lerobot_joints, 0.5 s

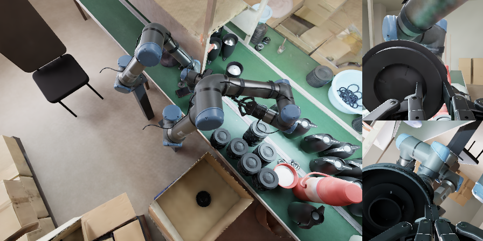R joints -130 -113 -79 -154 127 -28, 299 -464 425, -23 96 -19, -77 -29 -56, 2. L joints -136 -125 -109 66 63 -7, 293 -418 451, 27 -94 19, -96 -28 1, 28. Camera -242 -622 1361, 23 27 -94, 76 -65 0
{"right_j1.pos": -129.5, "right_j2.pos": -113.4, "right_j3.pos": -79.3, "right_j4.pos": -153.6, "right_j5.pos": 126.8, "right_j6.pos": -27.8, "right_grip.pos": 2, "left_j1.pos": -136.2, "left_j2.pos": -124.5, "left_j3.pos": -109.0, "left_j4.pos": 66.0, "left_j5.pos": 62.7, "left_j6.pos": -6.9, "left_grip.pos": 32}

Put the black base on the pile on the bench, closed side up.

{"right_j1.pos": -129.5, "right_j2.pos": -113.4, "right_j3.pos": -79.3, "right_j4.pos": -153.6, "right_j5.pos": 126.8, "right_j6.pos": -27.8, "right_grip.pos": 35, "left_j1.pos": -136.1, "left_j2.pos": -124.5, "left_j3.pos": -109.0, "left_j4.pos": 66.0, "left_j5.pos": 62.6, "left_j6.pos": -6.9, "left_grip.pos": 0}
